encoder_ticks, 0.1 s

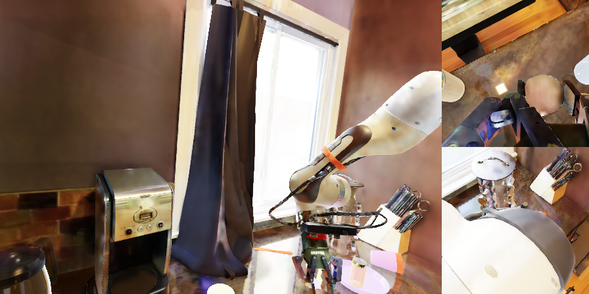R joints -4 4 5 -141 18 114 21, 336 70 106, -49 28 -83, 53 85 -2, 45. Camera 50 619 538, 84 -54 -10, -54 -84 8
1998,2088,2103,441,2250,3346,2289,45

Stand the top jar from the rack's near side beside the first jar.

1998,2117,2105,442,2280,3370,2276,4
